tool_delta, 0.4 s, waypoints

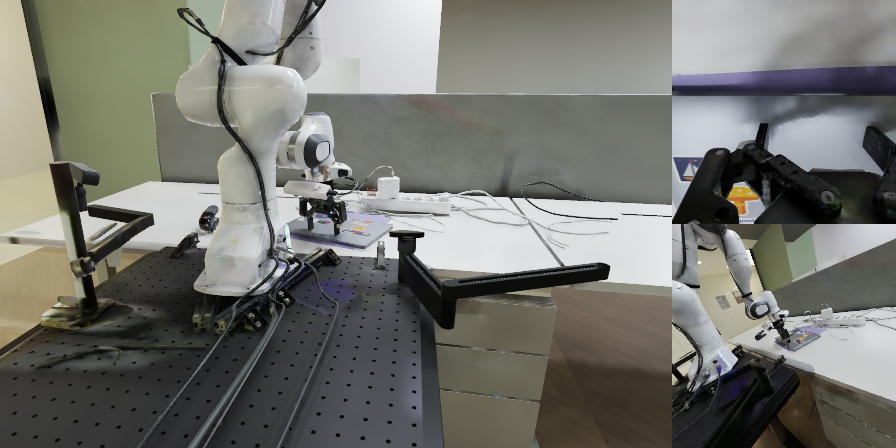R -36 422 1202, 5 99 9, -86 0 51, 84. Camera 438, 0 31 95, 100 0 0

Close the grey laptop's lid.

R498500501500500500500
